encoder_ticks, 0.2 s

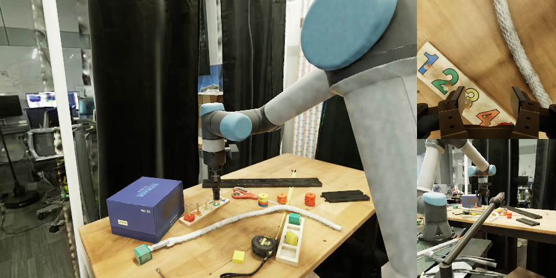R joints -195 -69 99 -119 -90 118, 605 -29 92, -1 0 -100, -72 69 0, 48. Camera 79 500 466, 70 -67 -24, -70 -71 -5
-176,1262,3170,693,1024,3396,48

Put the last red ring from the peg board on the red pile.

-87,1315,3091,715,1026,3507,48
